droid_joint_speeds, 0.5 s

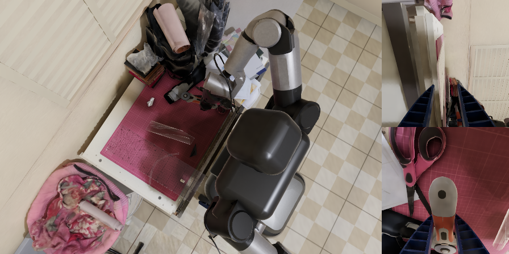R joints 45 -157 -41 -138 106 -35 -1, 300 -171 82, 17 4 -98, -19 98 1, 29. L joints 63 20 -25 -86 13 -76 10, 53 243 20, 100 4 0, 0 0 100, 36. Camera 182 133 1205, 9 -15 -99, -85 -52 0

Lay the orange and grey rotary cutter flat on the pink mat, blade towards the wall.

[0.53, -0.62, -0.60, 0.11, 0.54, -0.60, 1.16, 1.00, 0.00, 0.00, 0.00, 0.00, 0.00, 0.00, 0.00, 0.64]
